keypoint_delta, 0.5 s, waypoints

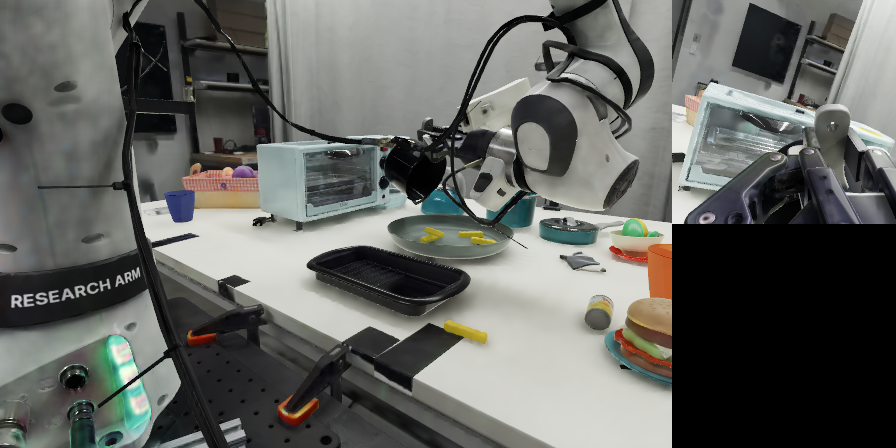R 176 24 769, -51 -17 84, 84 -31 45, 24. Camera 253, -1 25 97, 100 3 0

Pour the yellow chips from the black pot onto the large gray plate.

R504505503524489514484504491
